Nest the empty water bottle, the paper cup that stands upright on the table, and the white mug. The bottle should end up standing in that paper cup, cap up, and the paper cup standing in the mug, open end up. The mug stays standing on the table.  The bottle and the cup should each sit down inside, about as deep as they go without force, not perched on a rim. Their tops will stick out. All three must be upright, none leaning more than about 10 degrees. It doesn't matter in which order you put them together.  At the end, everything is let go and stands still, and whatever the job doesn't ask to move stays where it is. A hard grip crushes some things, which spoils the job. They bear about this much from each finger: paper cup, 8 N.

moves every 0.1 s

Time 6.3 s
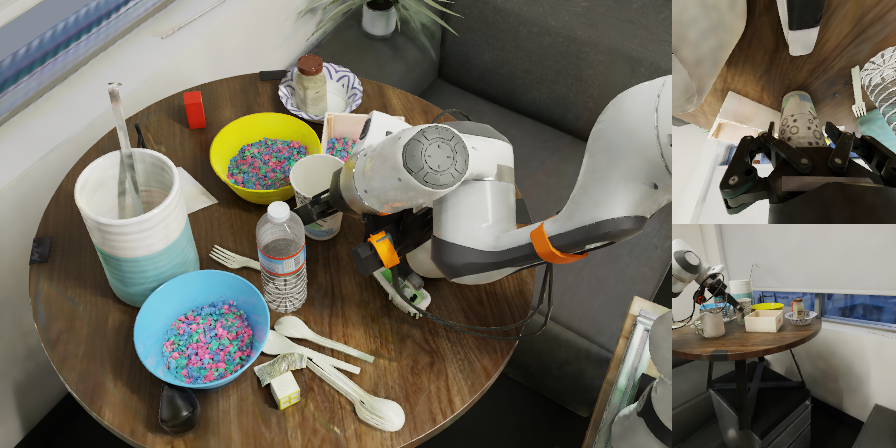C551 R497707428465579550418500443089e614608351

hold
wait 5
R501501500500500500488
R501501500500500500488
R501501500500500500490
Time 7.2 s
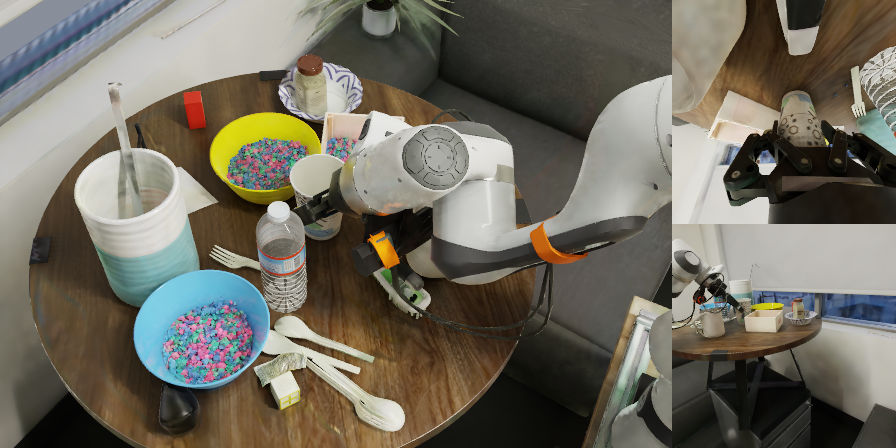C551 R497707428465579550418500443077e614608351

hold
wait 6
R499499502501501501500
R498498504503502502500
R497496506505503503500
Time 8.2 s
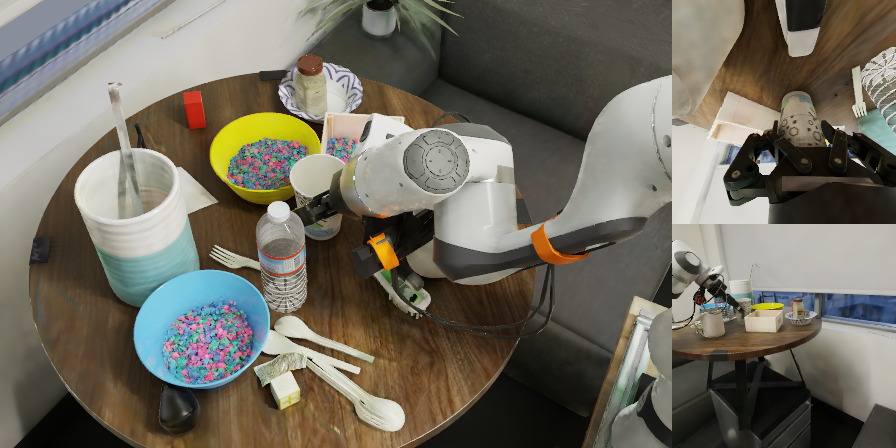C551 R497708428465578551418500443077e613608351

R496494507507504504500
R496488507509504505500
R497483508510504506500
R498477506509503505500
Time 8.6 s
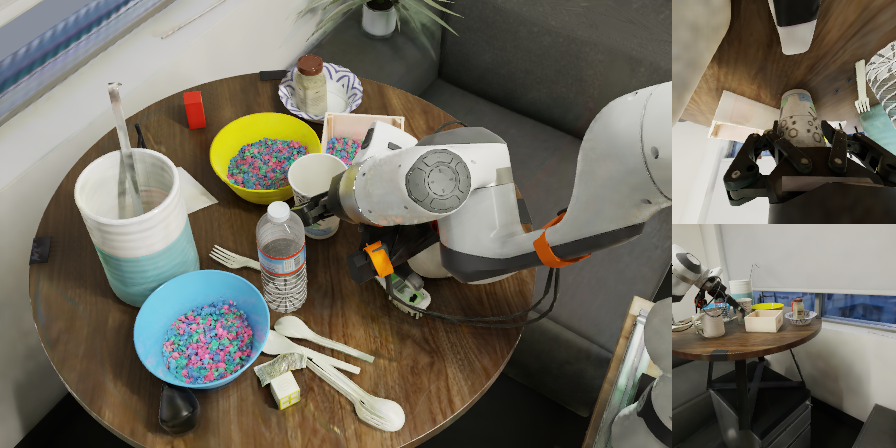C551 R496707429462573557416499446077e611609348

R500472505508502504500
R501462504507502502500
R503454502505502501500
R516444496503504501500
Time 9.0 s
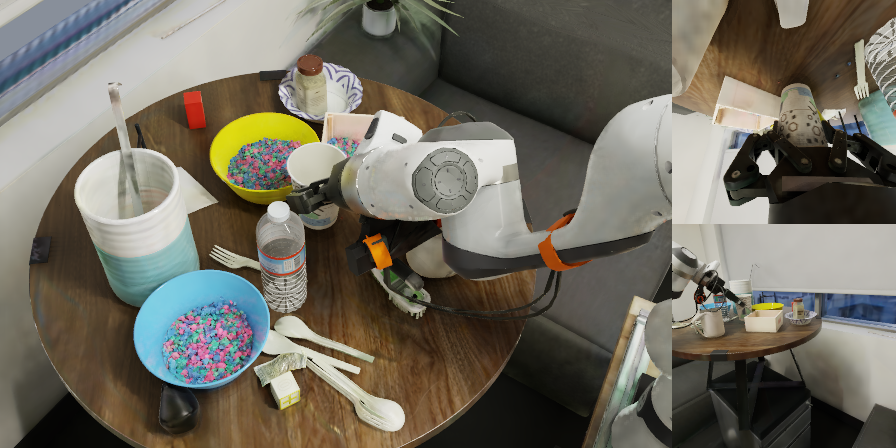C551 R496698430460569561415498447077e613610342

R530439489502506499500
R528454488502505498500
R523471489502503498500
R517487492
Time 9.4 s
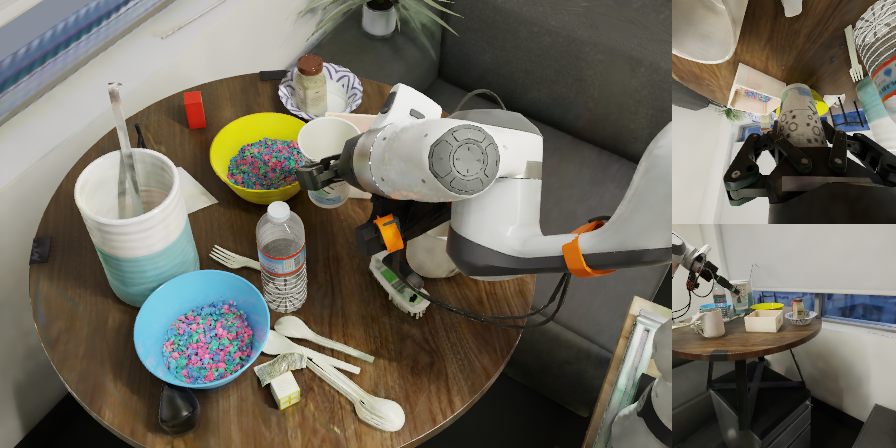C551 R500686428462567564413498450077e622610337

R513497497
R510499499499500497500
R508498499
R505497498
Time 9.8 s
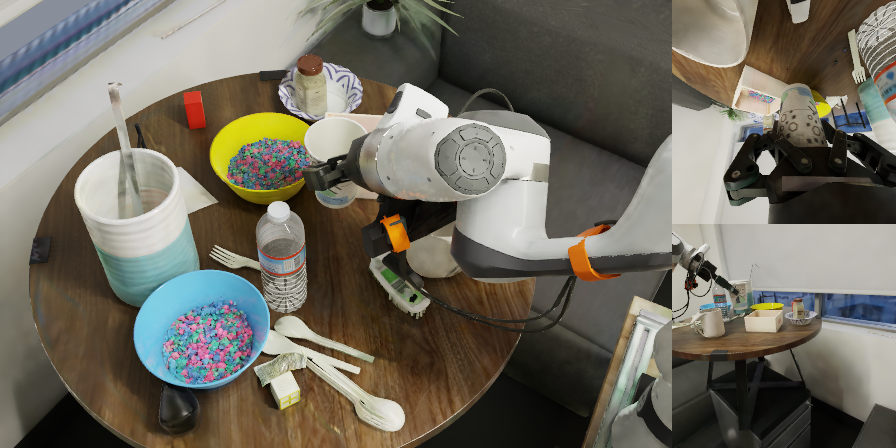C551 R502686428463568564413499451077e624611335

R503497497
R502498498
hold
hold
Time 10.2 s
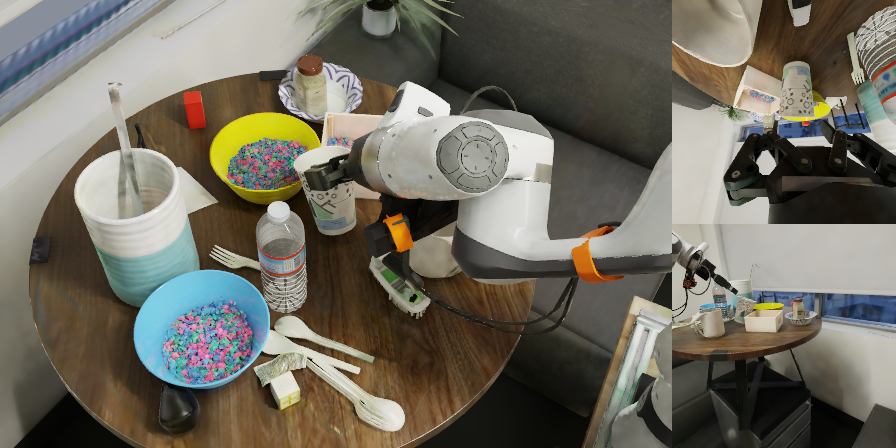C551 R503685427464568564413500450077e625611335

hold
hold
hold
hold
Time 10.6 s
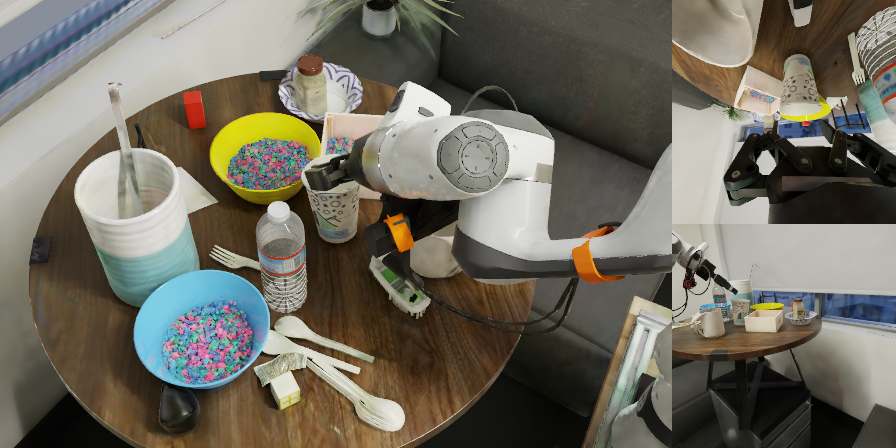C551 R503685428464568564413501451077e625611335

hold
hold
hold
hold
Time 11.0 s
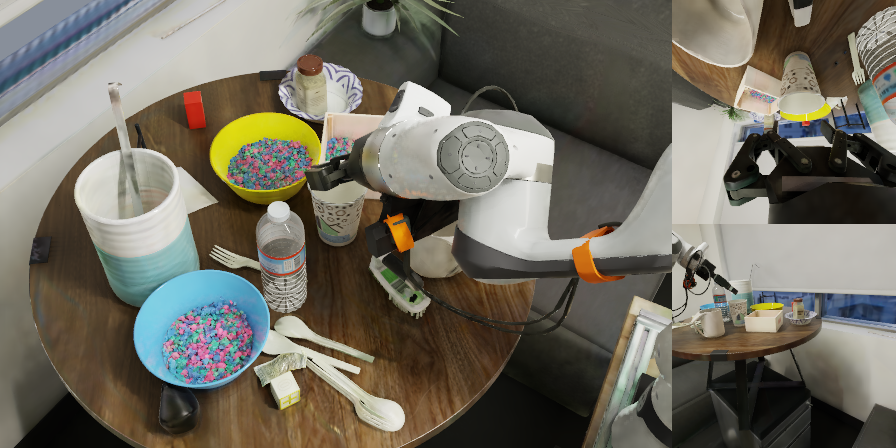C551 R503685428464568564413501451077e625611335

R503500491500501500512
R508500481500502500512
R514502468500503500510
R520504459500504501500
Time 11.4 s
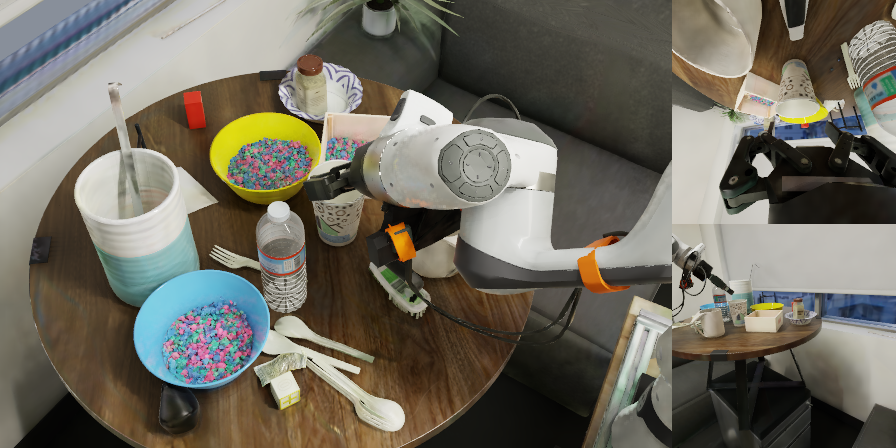C551 R504686422465569563413501451089e627612332

R522503461501505501500
R517516476502505502500
R510529491502504502500
R504535501501503502500
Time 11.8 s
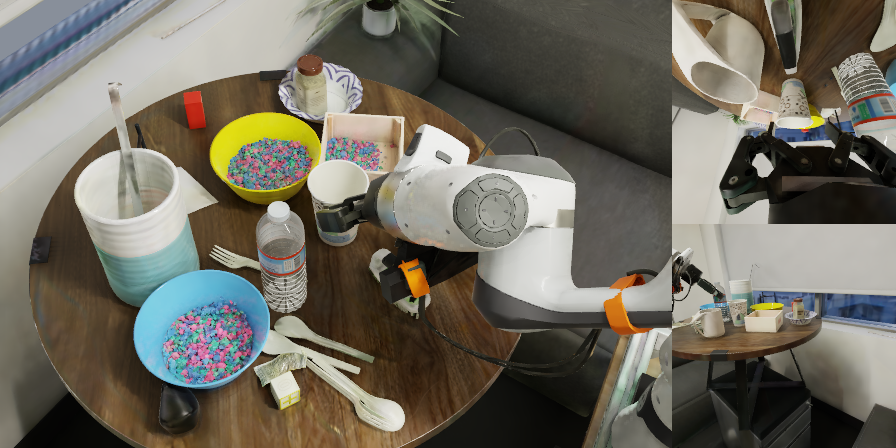C551 R509691414467569564412501453089e632614326

R496536513
R490533520
R487528520
R485525518
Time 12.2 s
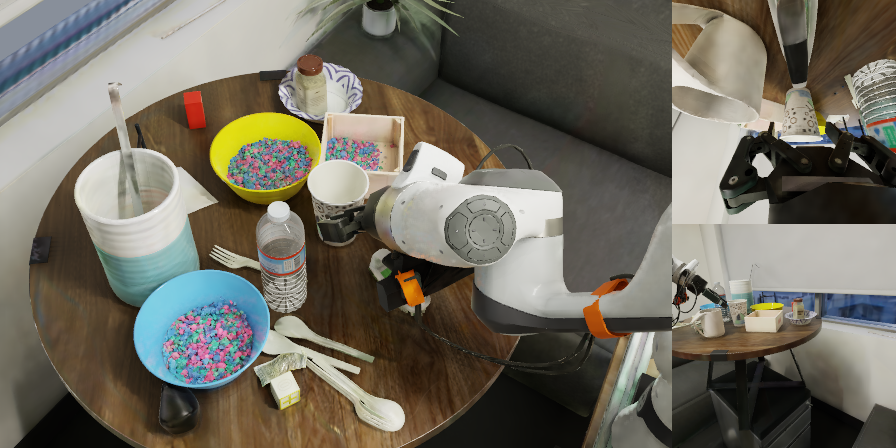C551 R509700419468568566411502455089e624615326

R484520515
R483516512
R483512510
R484509508
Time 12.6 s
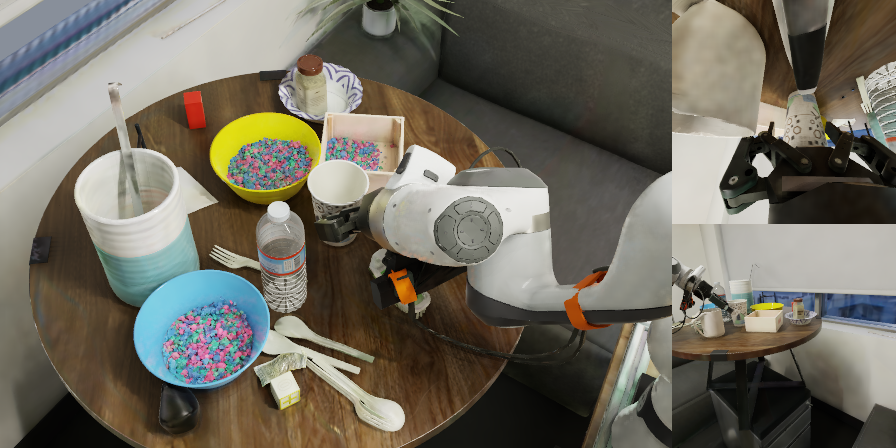C551 R508705423469568566411502455089e617614327

R484508506
R485507506
R485507505
R485508506
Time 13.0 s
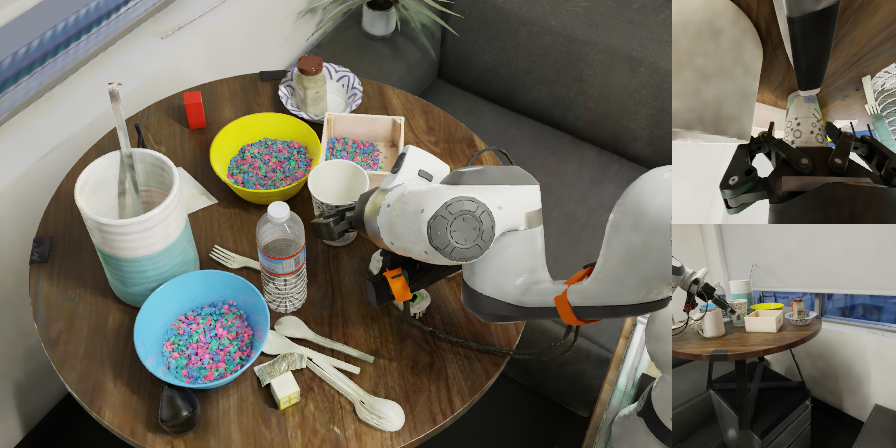C551 R506707425469568566411502455089e614614328

R487506504
R488504502
R489502500
R489502499
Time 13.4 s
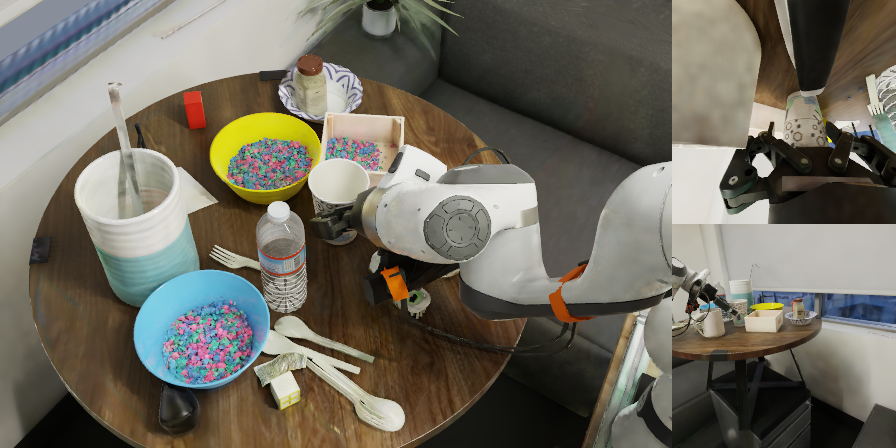C551 R506708426468568566411502455089e612614329

R489502499
R491502499
R494501500
R497500500
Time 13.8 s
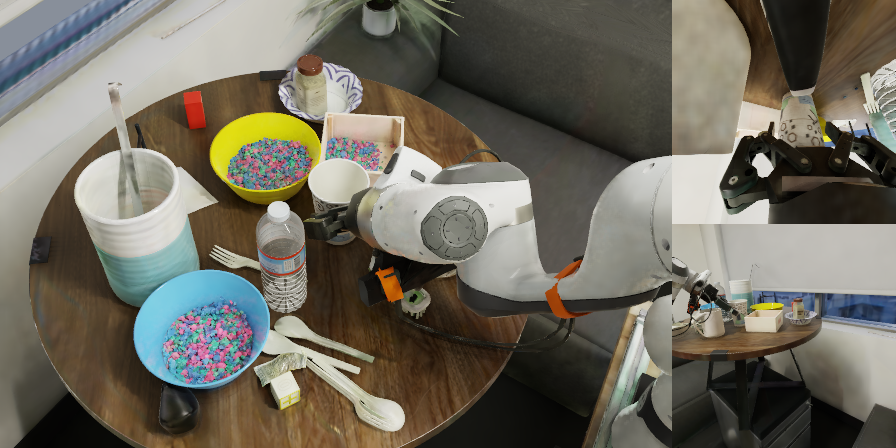C551 R504708426467568565411500455089e610614330

hold
hold
hold
hold
hold
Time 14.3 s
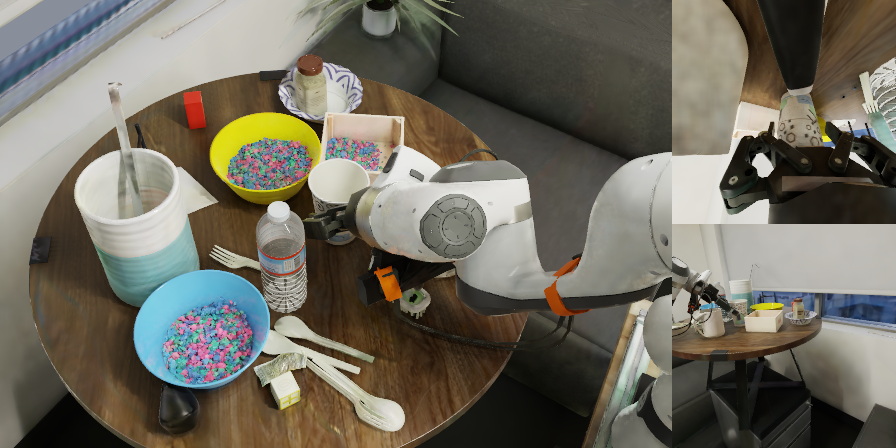C551 R503708426466568565411499454089e610614331

R501500500500500499488
R501500500500500499488
R501500500500500499490
hold
